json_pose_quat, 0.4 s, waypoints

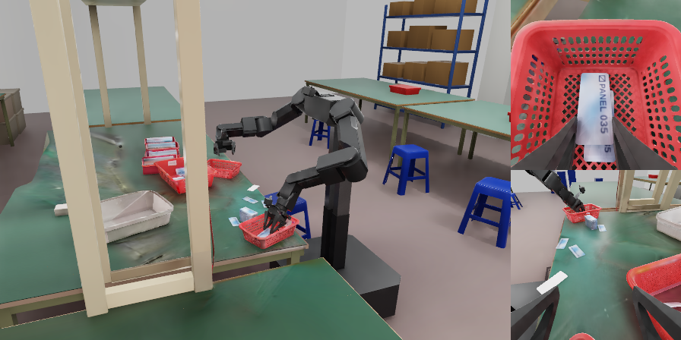R 447 -278 164, 14 96 -25, 99 -14 0, 75. L 458 394 38, 63 26 -73, 38 -92 0, 34. Camera 982 1690 807, -32 -88 -34, -94 34 0
{"right": {"position": [0.447, -0.278, 0.164], "rotation": [0.403, -0.598, -0.517, -0.462], "gripper": 0.075}, "left": {"position": [0.458, 0.394, 0.038], "rotation": [0.073, -0.912, -0.180, -0.361], "gripper": 0.034}}

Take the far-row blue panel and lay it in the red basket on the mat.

{"right": {"position": [0.450, -0.282, 0.165], "rotation": [0.397, -0.600, -0.517, -0.464], "gripper": 0.076}, "left": {"position": [0.460, 0.390, 0.036], "rotation": [0.067, -0.913, -0.184, -0.359], "gripper": 0.024}}
